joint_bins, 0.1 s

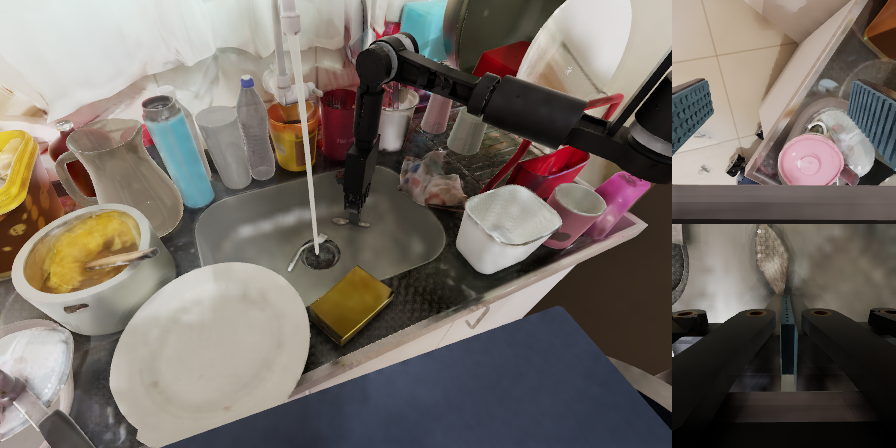R joints 2 69 -54 91 91 -17, 576 -247 21, 0 1 -100, 76 -65 -1, 0. L joints -56 1 -106 78 -127 119, 351 500 303, 30 1 -95, 62 -76 19, 84. Torso joints 54. Base. Head -19 47. Camera 102 -22 573, 63 -24 -74, -32 -95 3

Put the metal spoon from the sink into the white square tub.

128 127 128 128 128 128 0 128 128 128 128 128 128 255 128 128 128 128 128 128
